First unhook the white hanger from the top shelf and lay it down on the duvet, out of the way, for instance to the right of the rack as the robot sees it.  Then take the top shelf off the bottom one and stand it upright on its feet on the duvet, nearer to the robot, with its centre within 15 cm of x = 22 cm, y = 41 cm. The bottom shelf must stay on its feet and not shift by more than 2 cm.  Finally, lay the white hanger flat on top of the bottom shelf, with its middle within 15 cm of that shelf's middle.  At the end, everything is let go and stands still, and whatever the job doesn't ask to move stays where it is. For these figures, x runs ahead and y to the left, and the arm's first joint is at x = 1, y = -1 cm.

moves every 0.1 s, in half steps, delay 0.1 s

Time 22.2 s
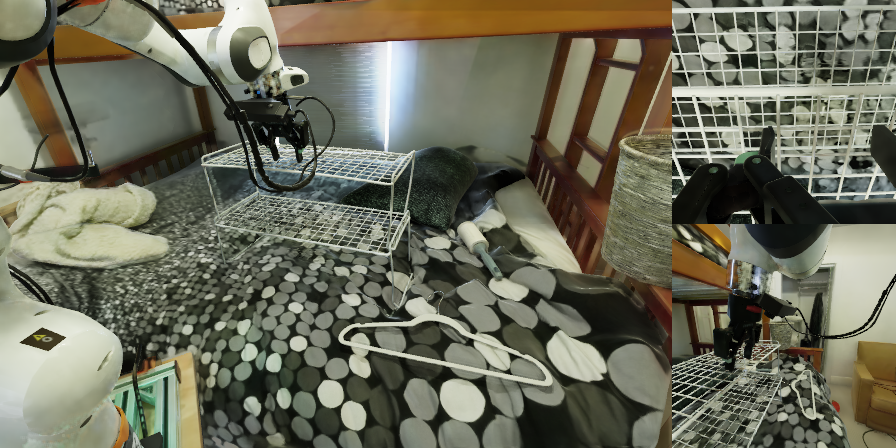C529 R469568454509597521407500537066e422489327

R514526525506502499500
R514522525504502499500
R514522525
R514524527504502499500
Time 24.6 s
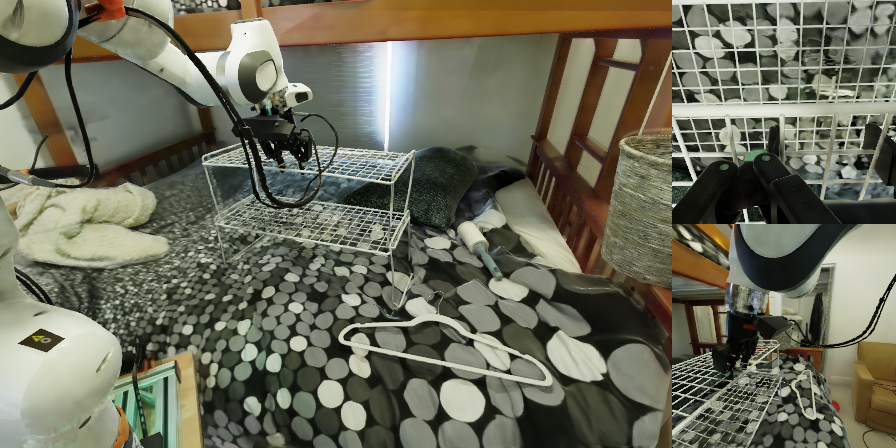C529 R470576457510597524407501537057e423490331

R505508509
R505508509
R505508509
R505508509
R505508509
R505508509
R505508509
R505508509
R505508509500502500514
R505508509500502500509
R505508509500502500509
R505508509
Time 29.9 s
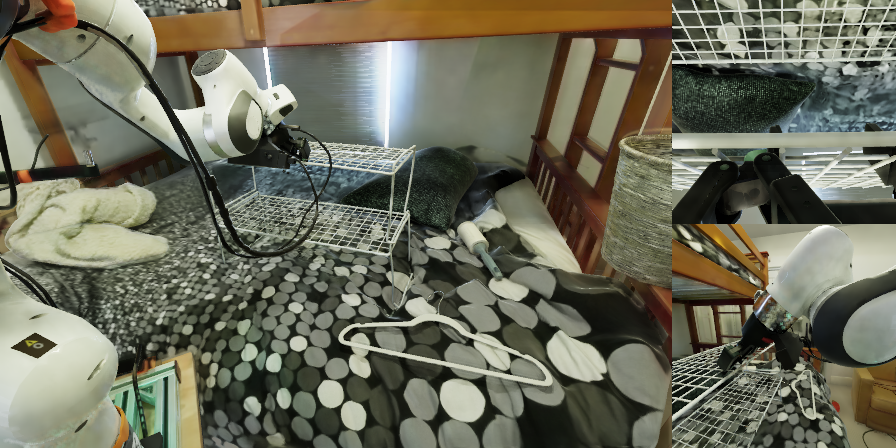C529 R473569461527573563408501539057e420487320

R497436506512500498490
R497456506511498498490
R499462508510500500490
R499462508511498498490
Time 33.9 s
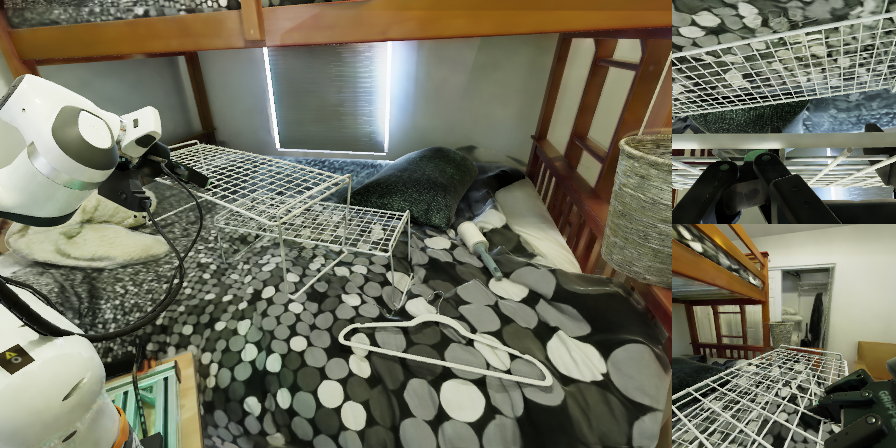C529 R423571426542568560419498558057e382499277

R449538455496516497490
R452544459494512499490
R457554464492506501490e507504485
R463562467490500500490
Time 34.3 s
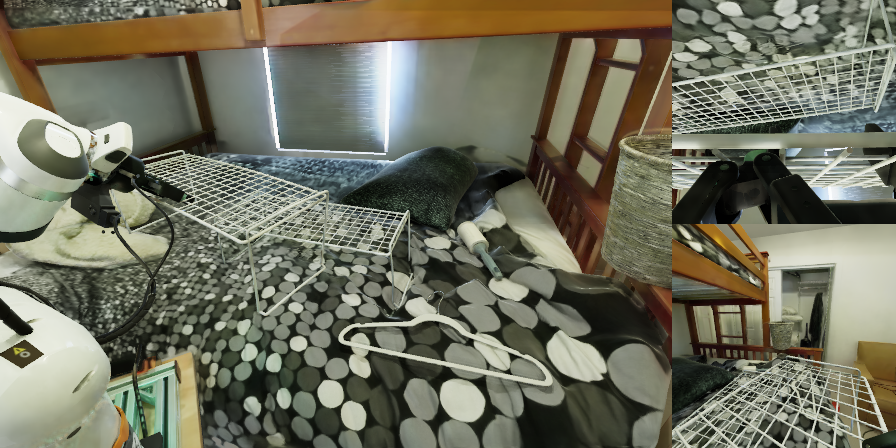C529 R411577422541570559419498559057e381501273

R472574473485494504490
R477582480483488503490
R482586489483484505490
R485586493481478505490
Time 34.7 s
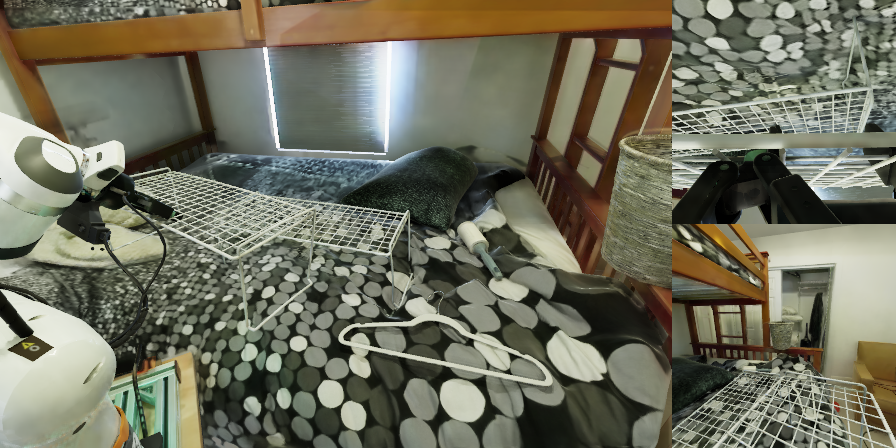C529 R403587419535574558415498553057e385499274

R489582494481476505490
R489580494479476505490
R490574486477480504490
R492570478475484504490
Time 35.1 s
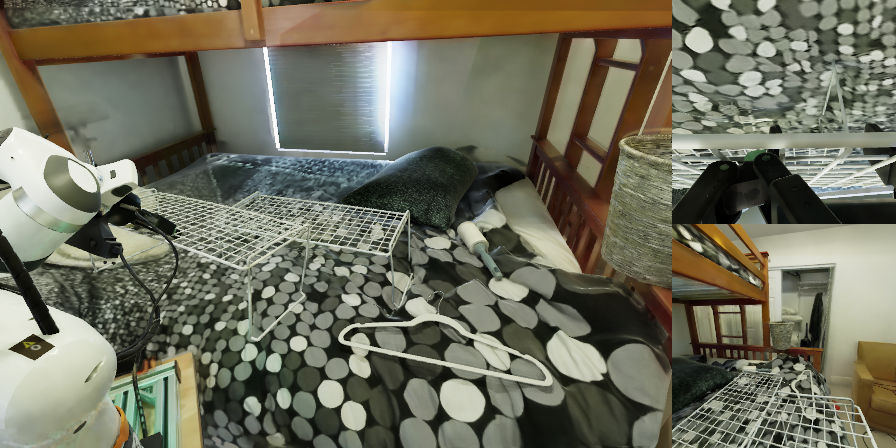C529 R399597418525579556410498544057e389494281

R491562470475488506490
R492554462473492506490
R493548456470496507490
R495546448468502507490
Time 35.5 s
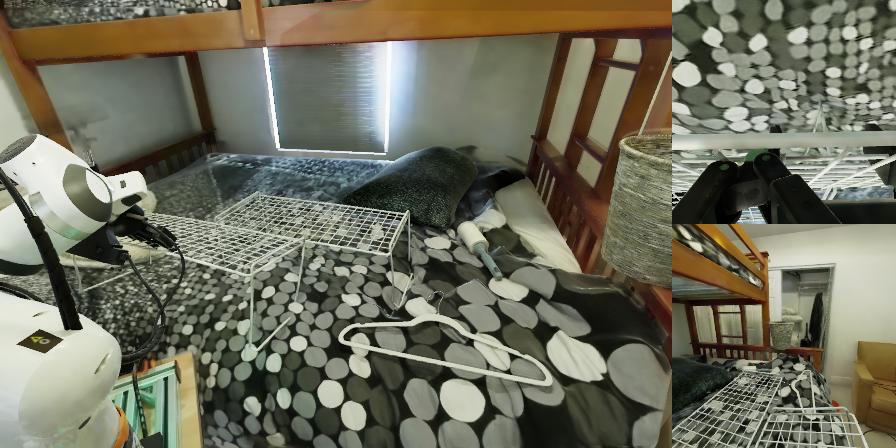C529 R395606415517586549406498535057e396490288

R494552442464506508490
R492556438462506508490
R493558436462506508490
R493558436460504507490
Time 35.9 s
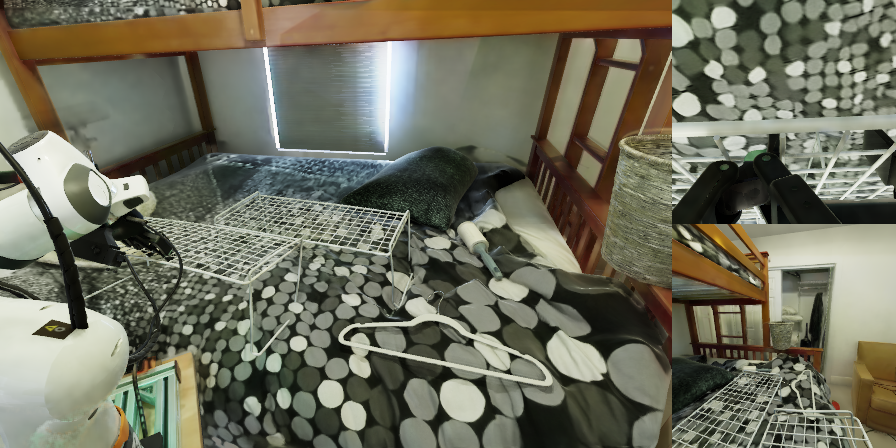C529 R393609410512591540406497534057e402489289

R492556440463504506490
R494554442463504506490
R497548449467504505490
R499544455469504503490
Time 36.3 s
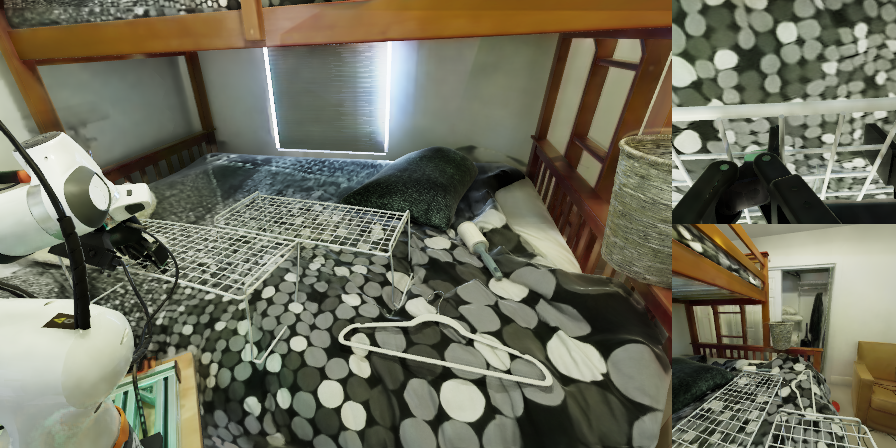C529 R391613405507595530406496535057e406488290

R502536464476504500490
R505530470478504498490
R507526473480504497490
R508524475482504497490
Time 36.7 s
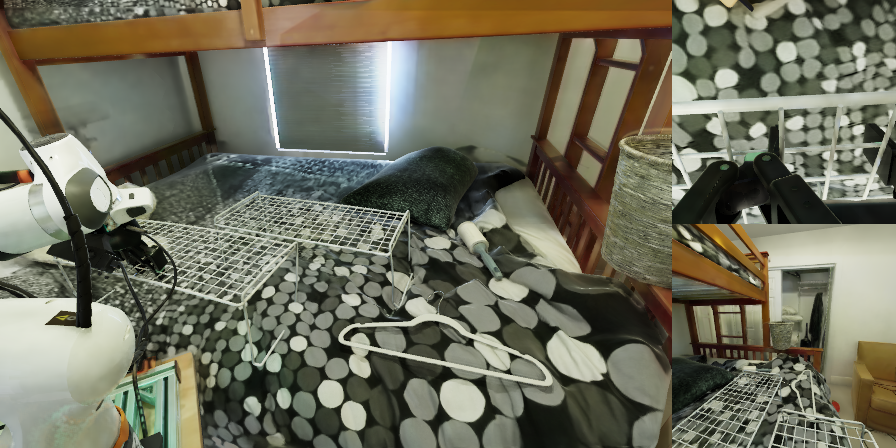C529 R390615403506596526406496535057e408488292

R508524475482504497490
R508524475482502497490
R510524475484502497490
R510522477487502496490
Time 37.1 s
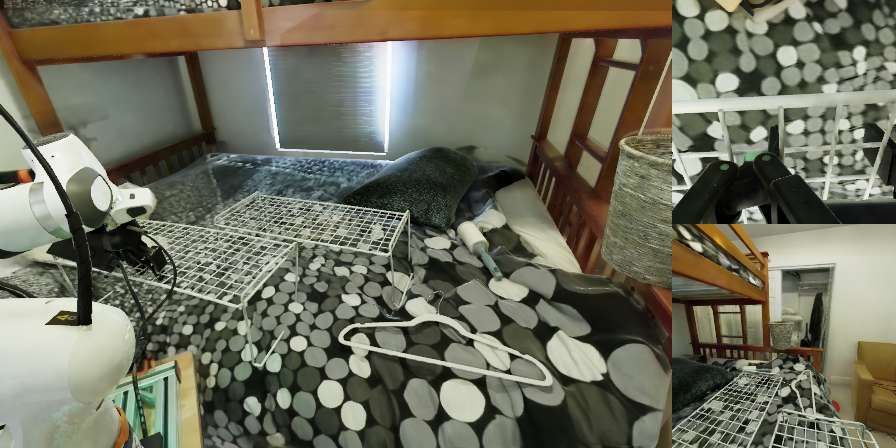C529 R390616402506597523407497535057e408487293

R511518482490502496490
R513512486492502497490
R512506490
R511502494
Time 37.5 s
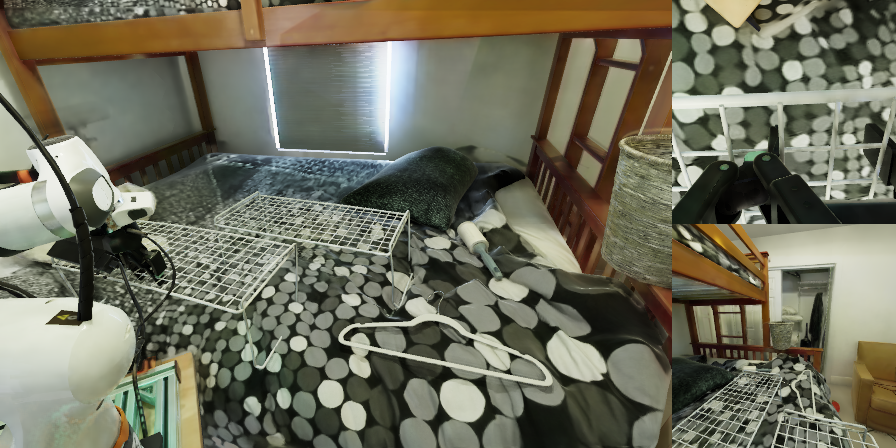C529 R390618400506598518407499536057e408487295

R511500496
R511500496
R511500498
R511500498
R509498497
R509498497
R507498497
R507498497502502498514
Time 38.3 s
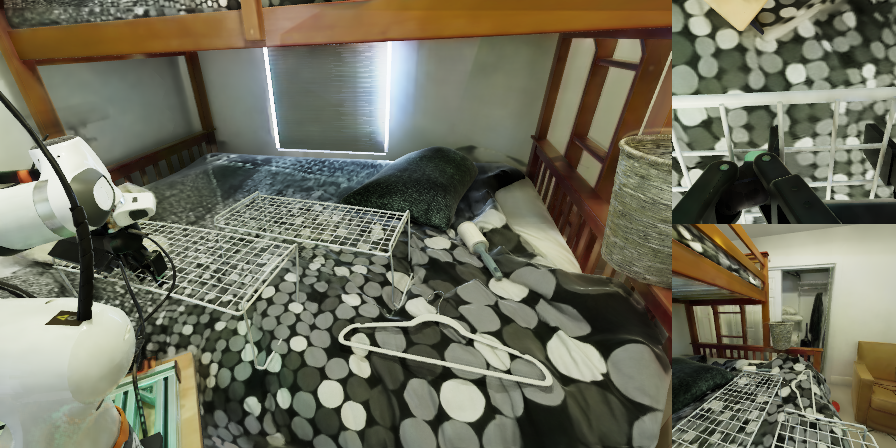C529 R390618400506598517407500536057e408487295

R507498497502500498514
R507498497502500498514
R502496500504500499509
R493492505
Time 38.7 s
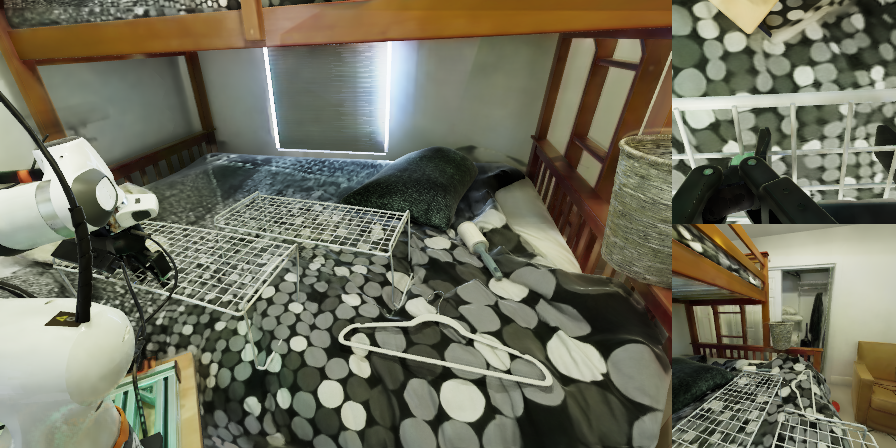C529 R392619399508598516407501537070e408487295

R489492504
R489492504
R489494504
R489496504
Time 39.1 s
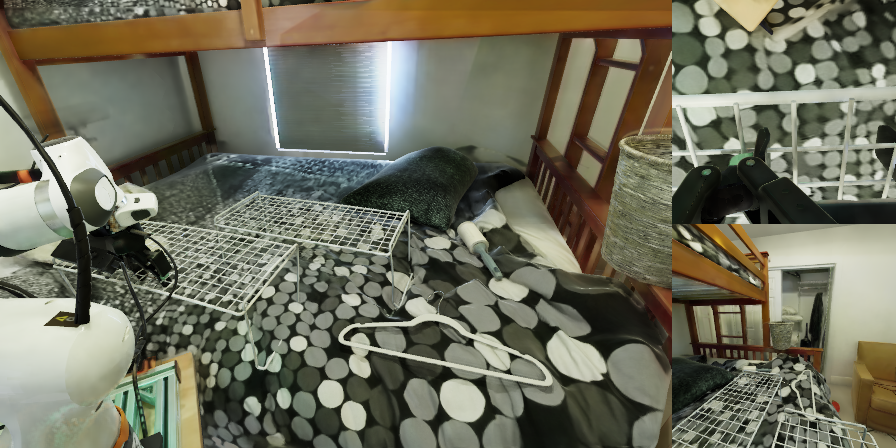C529 R393618399508598517407501537071e408487294

R489500504
R491502505
R493502503
R495502503
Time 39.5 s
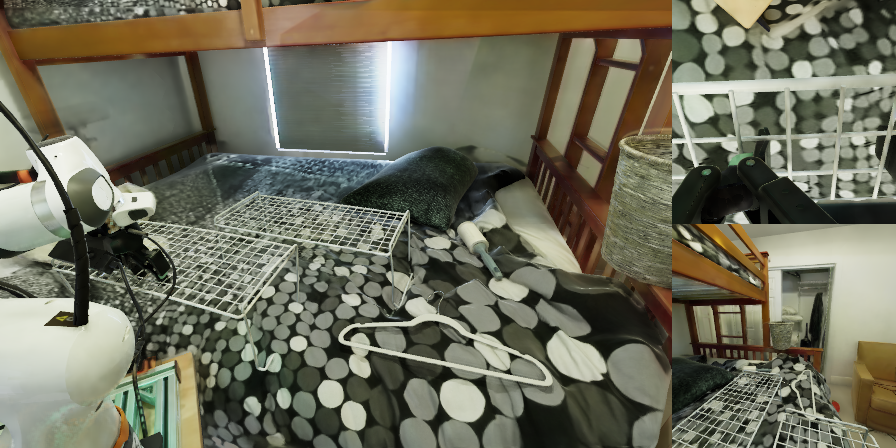C529 R392618399508598518407501537071e407487293

R496504501
R498504502
hold
hold
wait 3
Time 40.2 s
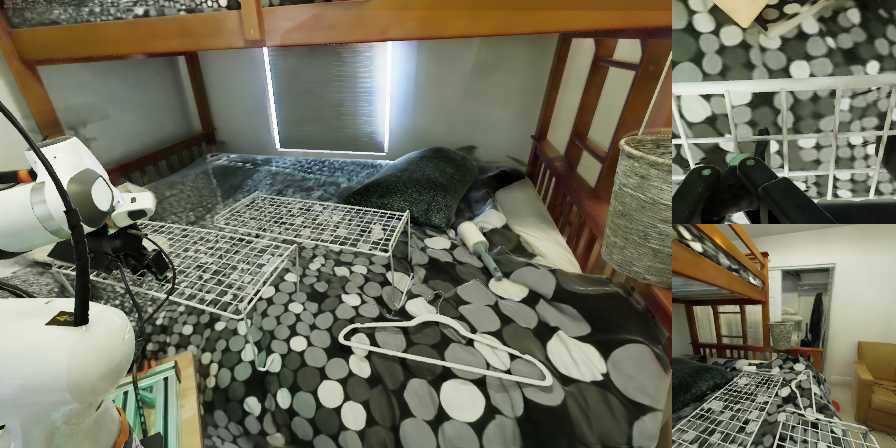C529 R391618399508598519407500536071e407487293

hold
hold
hold
hold
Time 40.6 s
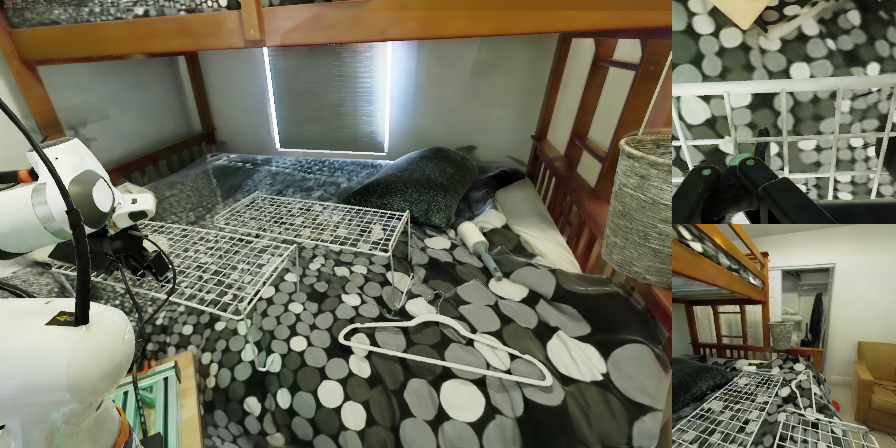C529 R391618399507598518407500536071e408487294

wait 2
R498480500
R497462495
R496436489
R495416481
R496402475
R495396471
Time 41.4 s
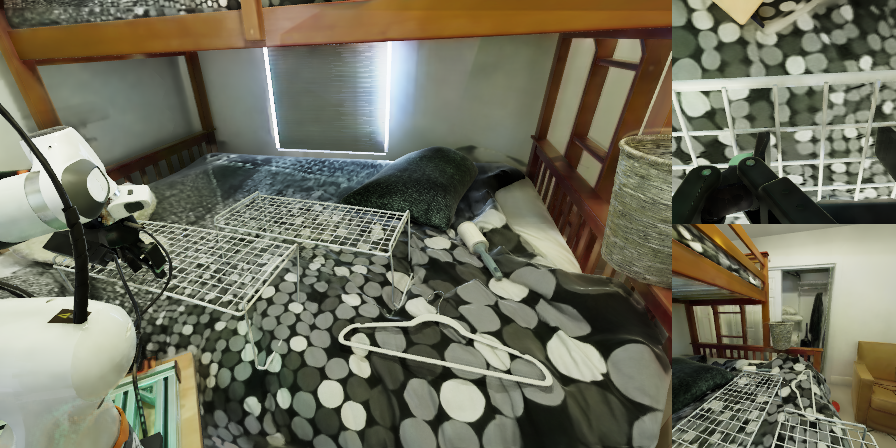C529 R390612400507598519407500537071e409488289

R512396467
R526396468
R567422473496500501500
R601448481495502503500
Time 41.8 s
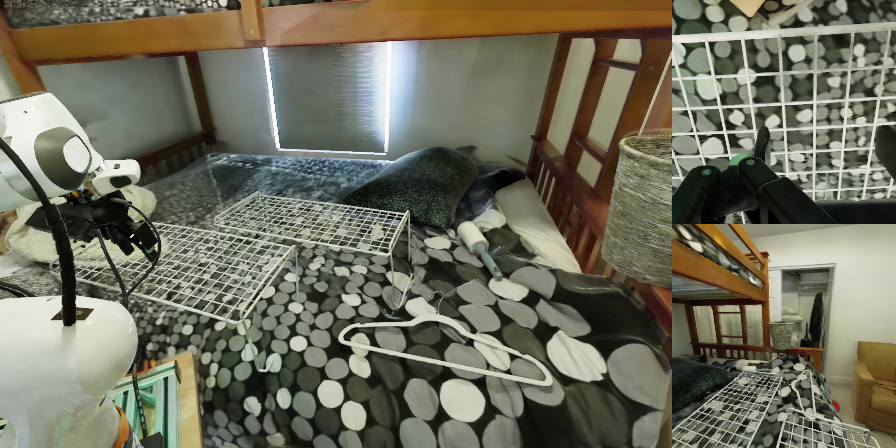C529 R392598399508598520408500538071e411492277

R637470483495520505500
R665484485493536505500
R682492480493550505500
R684494478493560505500
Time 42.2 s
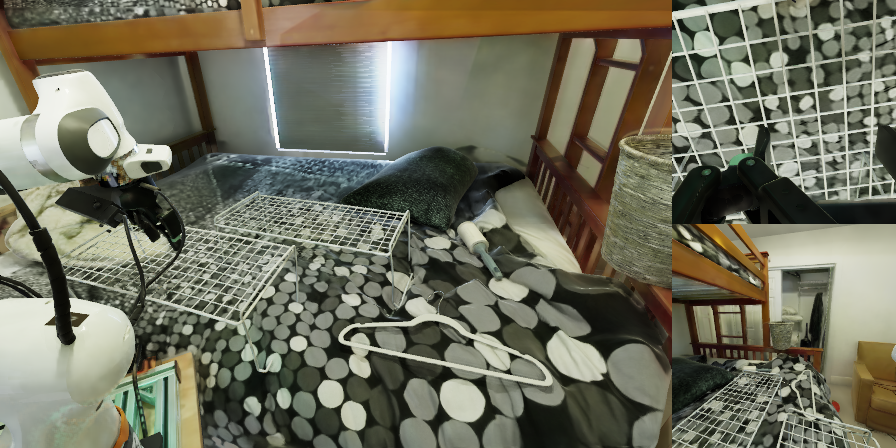C529 R407593399507598519412497547071e411494272

R684492478493566505500
R680488480491570507500
R679488486491572507500
R678490492488574508500e485466599
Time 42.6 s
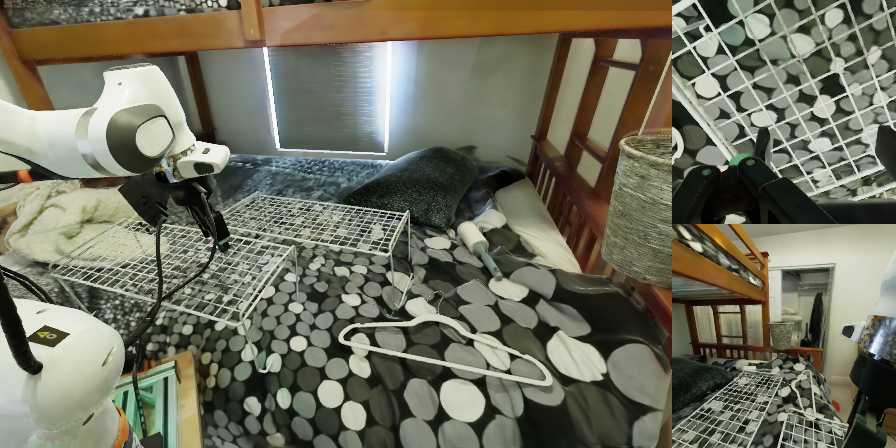C529 R435593397509598516431494572071e405494274

R680498494488574510500e505462616
R679506496488572510500
R677518497488568512484
R676526501490564512484
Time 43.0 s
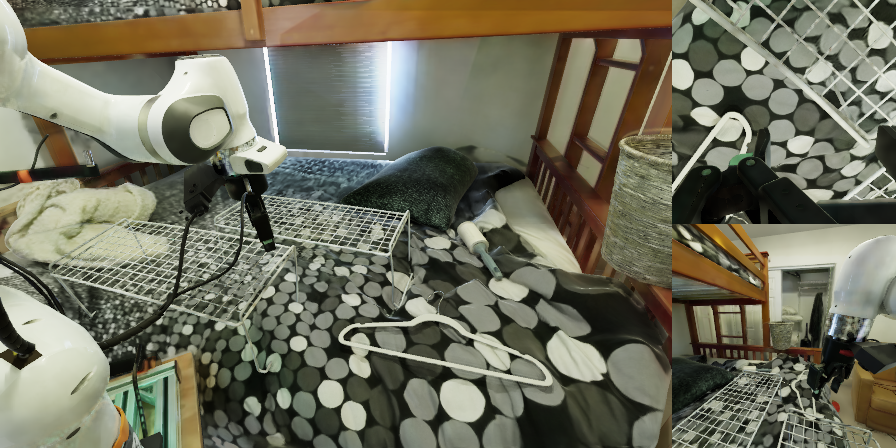C529 R466592395510599511467492594070e405489289

R676536503490560510486
R677544508492556509495
R677556512493552507500
R676564514493548507500
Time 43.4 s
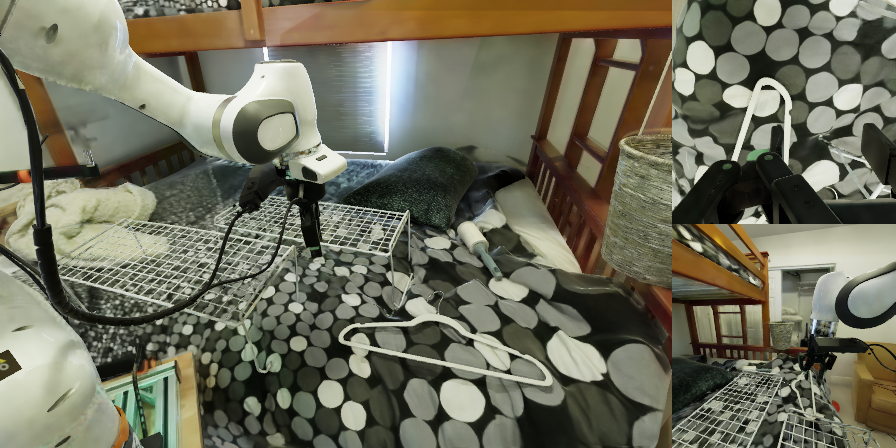C529 R488596394507600507495494600055e413486303

R674574515495546507500
R672578517497544508500
R669582518499542508500
R667582520499542508500
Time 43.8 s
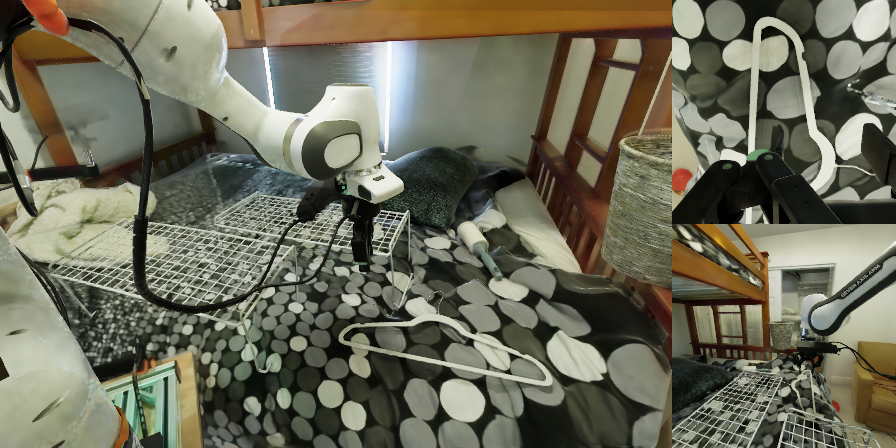C529 R514605393506600502519497598055e429488320

R665580522501540508500
R662576523501540508500
R648570525503536509500
R636562523503534509500
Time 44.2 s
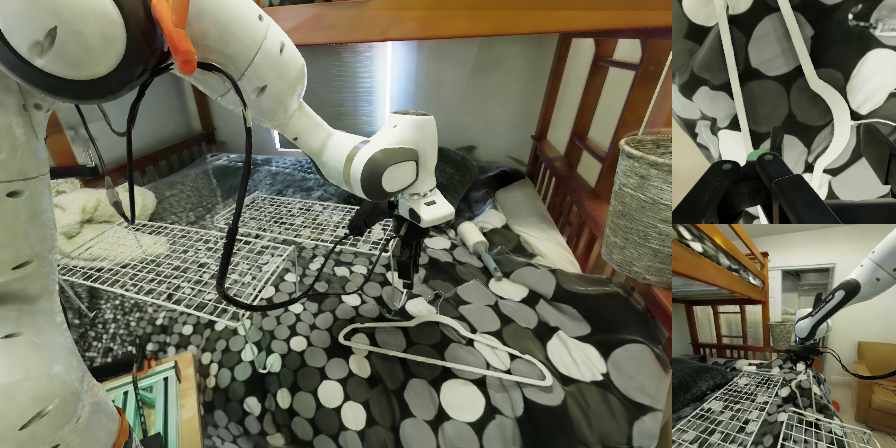C529 R537618392505600500539498592055e445497334

R612552523500530510500
R596540522500526510500
R573528523502520511500
R557518522503516509500
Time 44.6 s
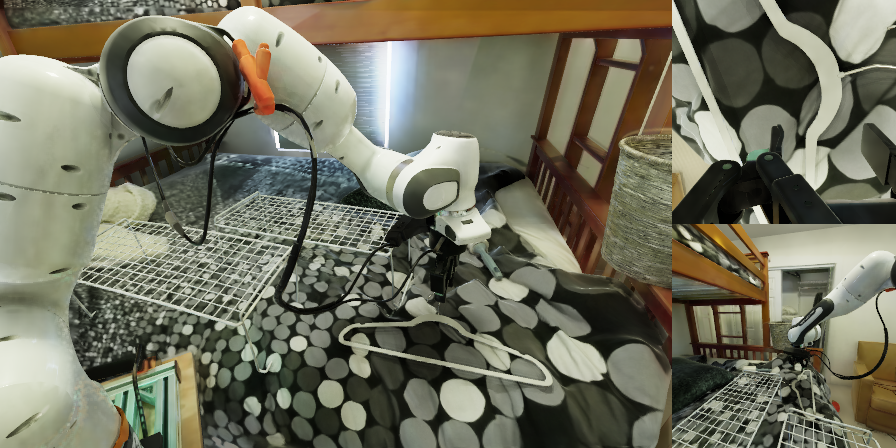C529 R558629392504600498554499584055e459510343

R533506520505510509500
R515496517505508509500
R501490516505504509500
R495486515505504509500
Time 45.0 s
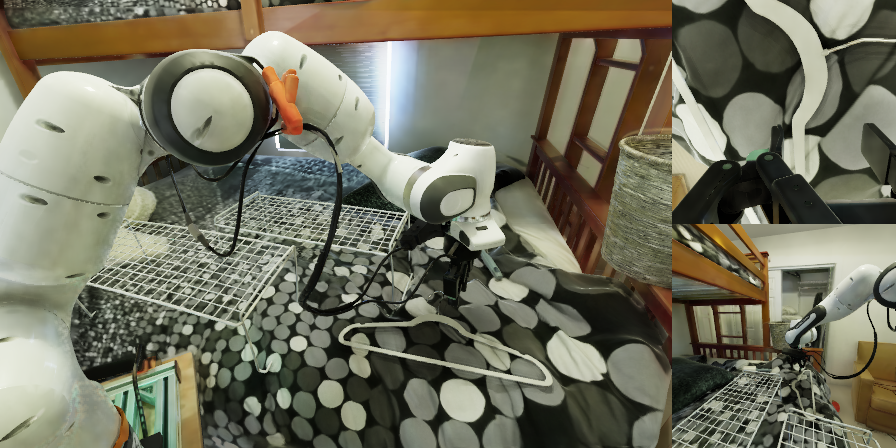C529 R564632393504600498557500582055e464516346

R492484513505502509500
R490486512505502509500
R492488509503502507500
R495492507
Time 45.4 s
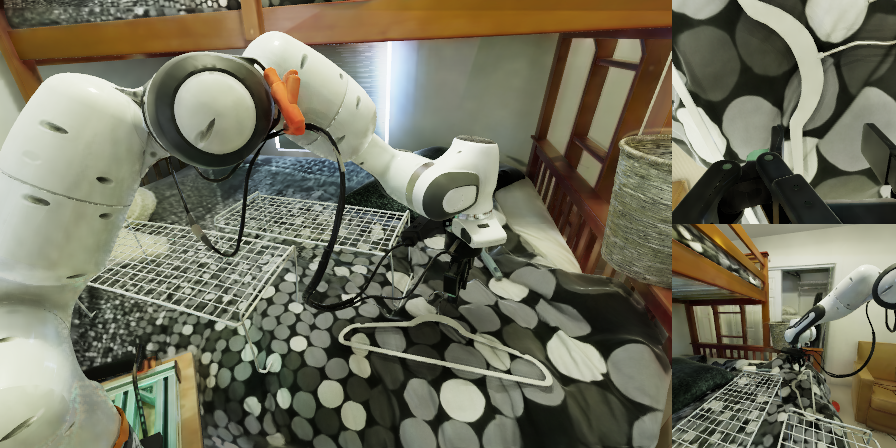C529 R564631394501600498559501581055e465517346

R495498505
R497500504
hold
hold
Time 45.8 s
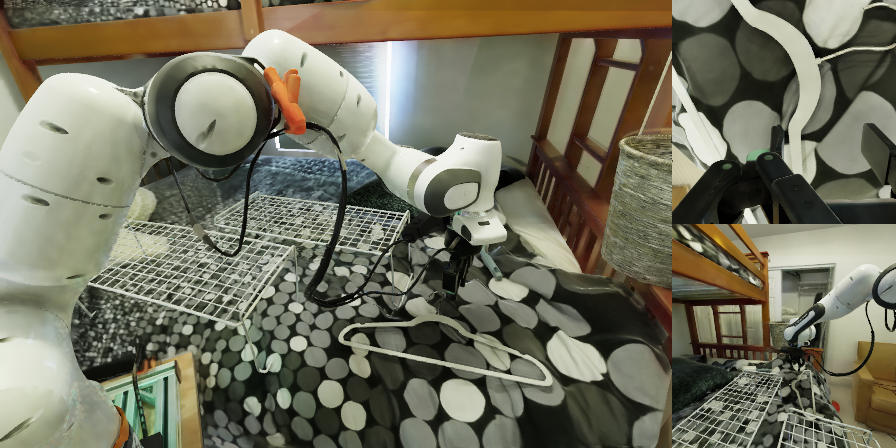C529 R564630395500600499559501581055e465517346

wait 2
R502520500
R502538502
R503568505500502500500
R507592507
R513600508503504496500
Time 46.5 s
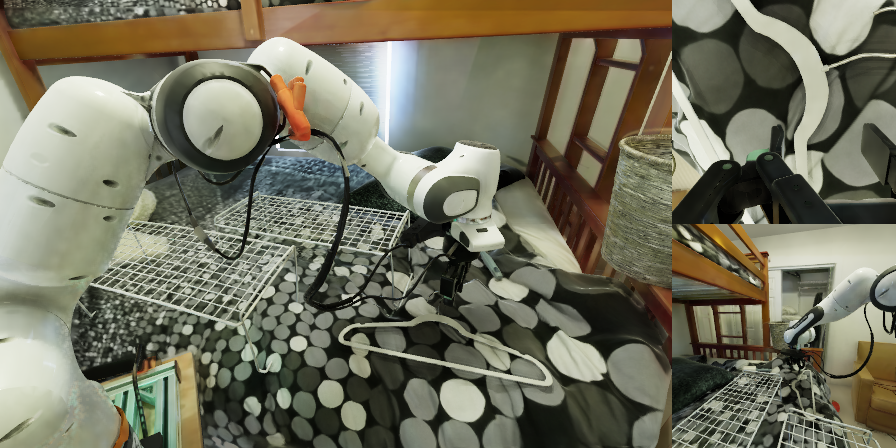C529 R562635395498600498559503581055e466519347

R515598509503504494500
R517582507503502494500
R517566507503502494500
R517546509503500494500
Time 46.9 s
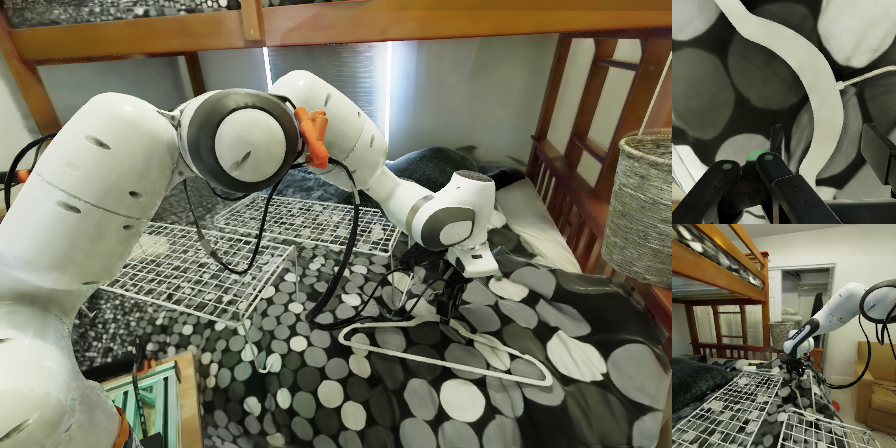C529 R562650395497600498560503580055e470526349

R515534509503500492500
R515520509503500492500
R513510506503500494500
R511502506503500494500
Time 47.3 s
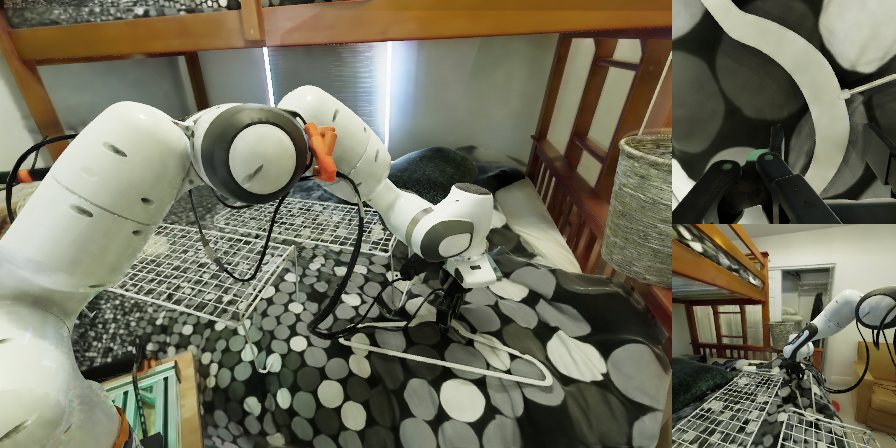C529 R563655395497600499560503580055e472529350

R511498506503500494500
R510500504501500494460
R510500504501500494460
R508502503501500496460
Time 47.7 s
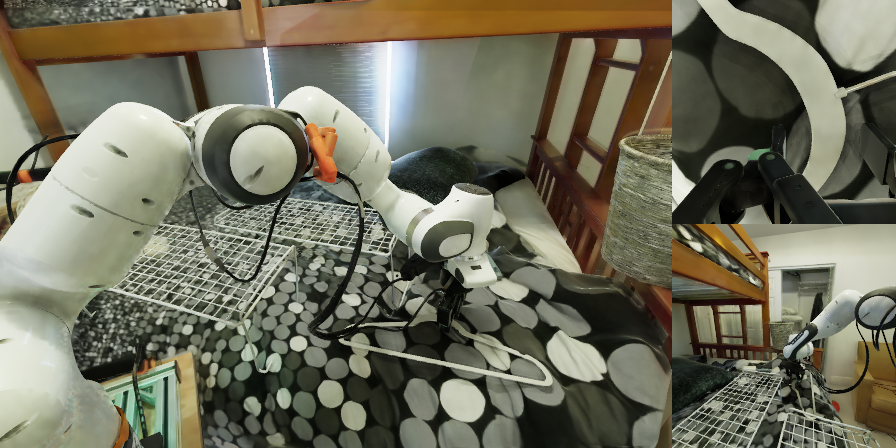C529 R563655395498600499560502580053e472529350

R504502503501500496460
R502502500500500498465
R498500500500500498474
R498500500500500500477
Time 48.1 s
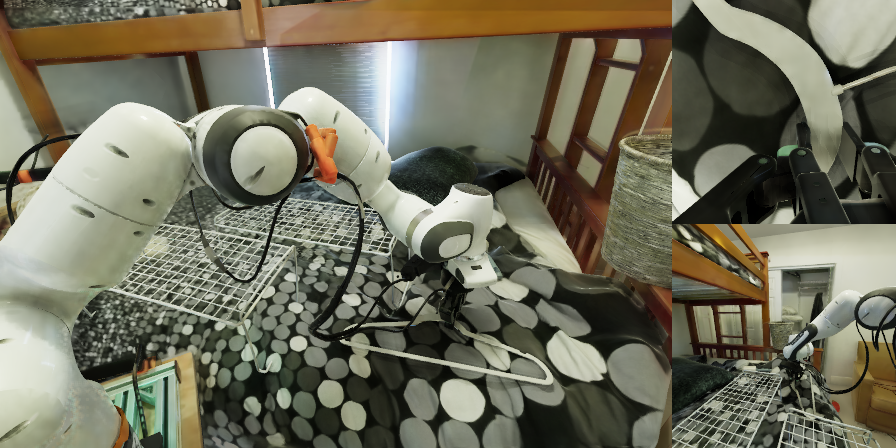C529 R564655396499600500560501580023e472529350

R496500499500500500477
R496502497500500500477
R496500497
R496500497
R496500497
R496500497
R496500497
R496500497
R496500497
R496500497
R496500497
R496500497
R496500497
R496500497
R496478497
R496454497
R496412497
R494374497
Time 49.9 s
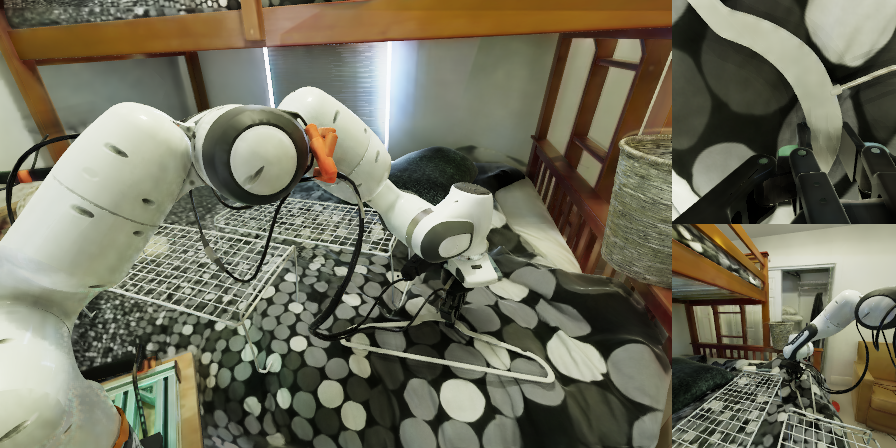C529 R565655396500600500560500580023e472529350

R489338492
R482318487495500505490
R479310482493500505490
R479310480493500505490
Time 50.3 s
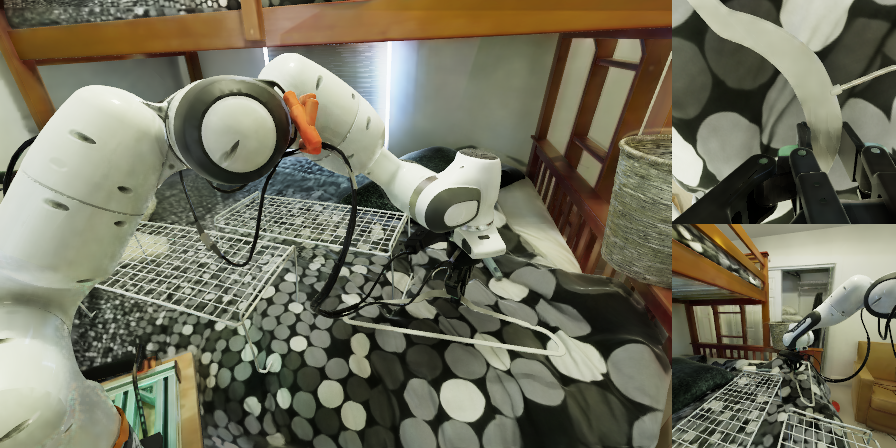C529 R567638398502600503560497580023e468522348

R479316482493500505490
R478320486491502503490
R462336512491504503490
R441352537491504503490
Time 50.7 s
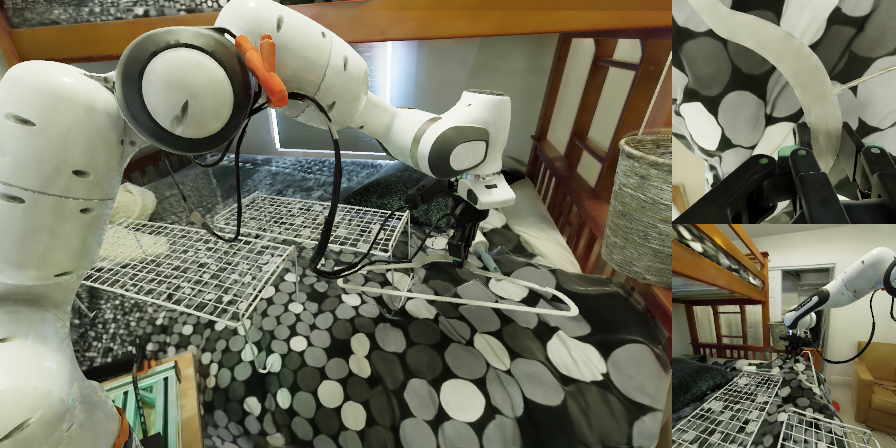C529 R564609398501600504560497580023e461511343

R413396569491504503490
R396434588489504502490
R386468600489506502490
R379490601489506504490
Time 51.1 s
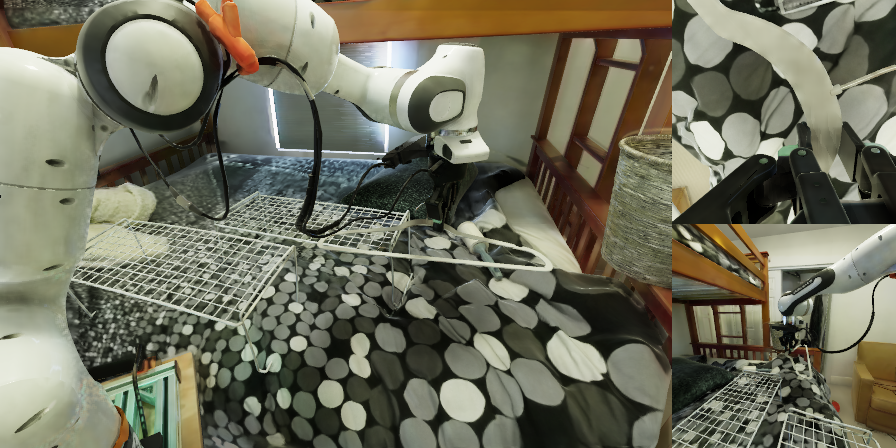C529 R553595411501600504560497580023e454506343

R380498597491508503490
R381498591491508503490
R385494592492508501490
R387492592492506501490
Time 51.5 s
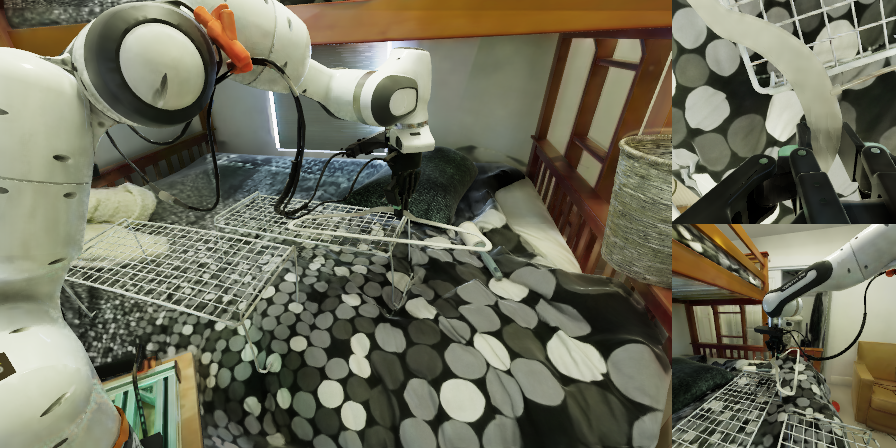C529 R535596431499600503562498579023e449506348

R388494597492506501490
R392496599492506499490
R397498602492508499490
R403498607492508499490
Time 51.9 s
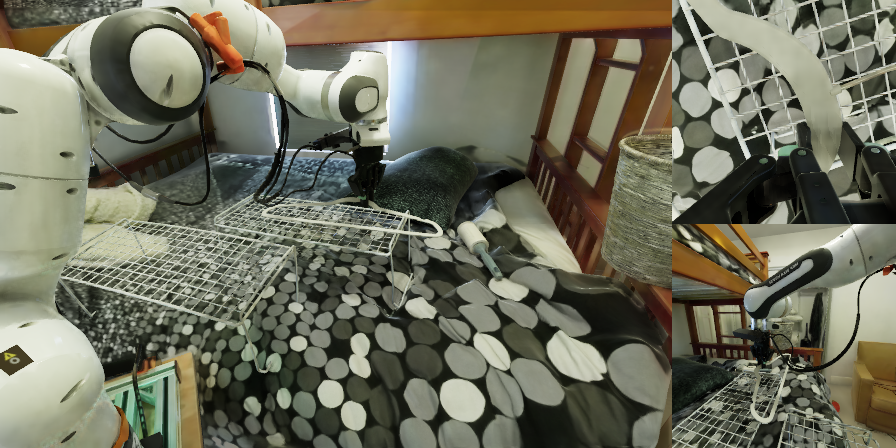C529 R515597448498600503563499578023e444506353

R406498612492508499490
R408500614492508499490
R417514610492506499490
R424528603490506496490
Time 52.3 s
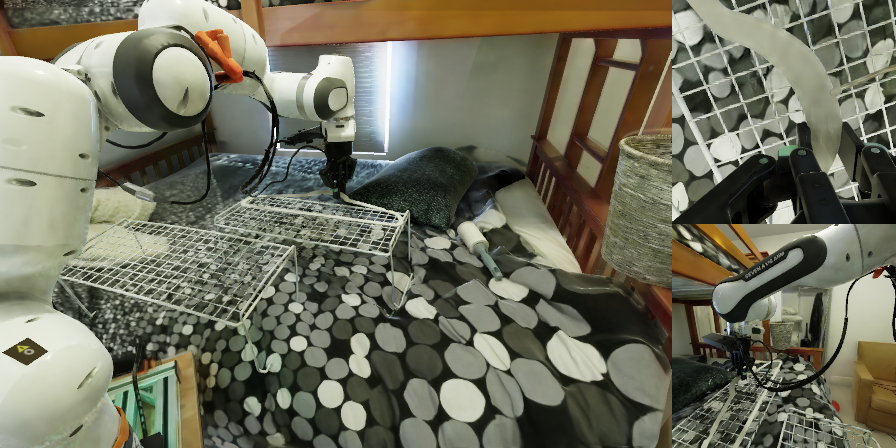C529 R499598463497600504564499577023e441509359

R450552577490506496490
R470568556490506496490
R495572532492506497490
R511566518495504495490
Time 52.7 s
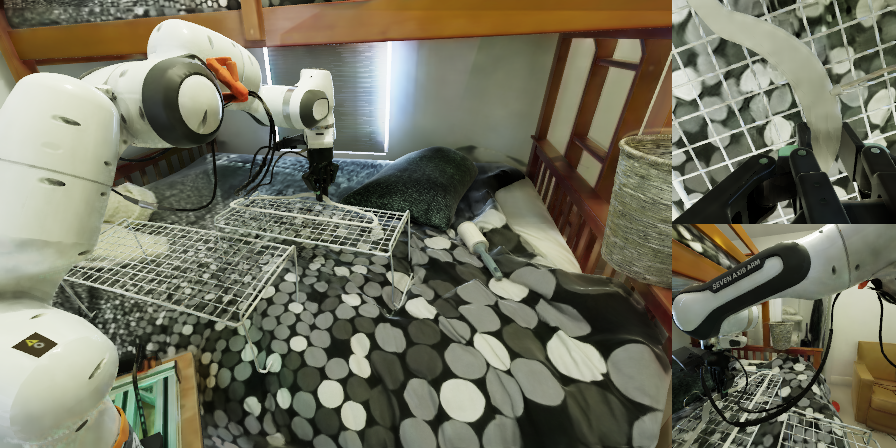C529 R486607477496600502565501576023e438518367

R518550513497504495490
R519538509497504495490
R517524507499504496490
R517516507
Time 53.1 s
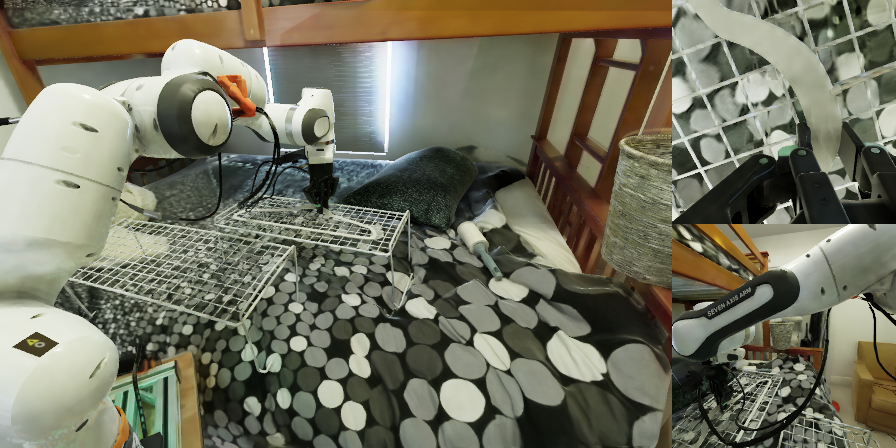C529 R485616478496600500565502576023e439522371

R515504505
R514498502
R514496502
R514496502
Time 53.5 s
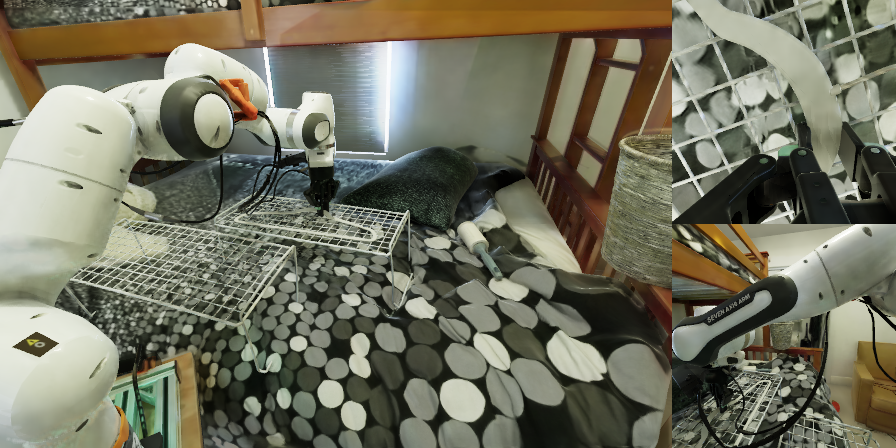C529 R486619478497600501566502576022e439523371

R514496502
R514496502
R514496502
R510496502
R506496503
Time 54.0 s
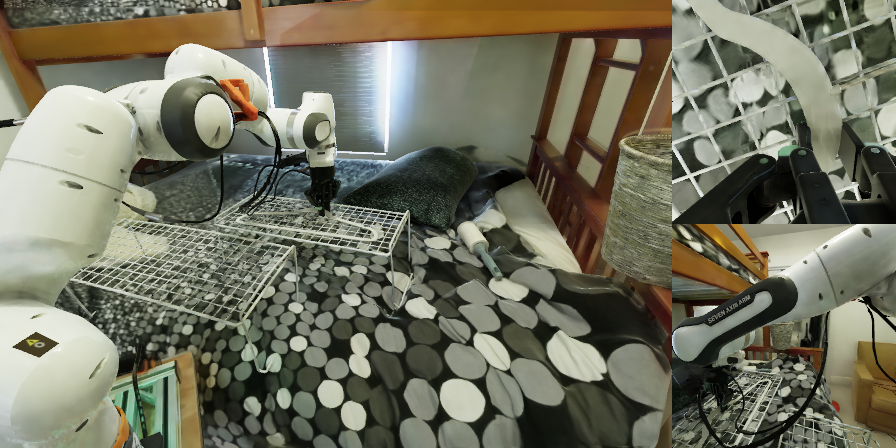C529 R487619478498600500566501575022e440523371

R502496502
hold
hold
R497500495
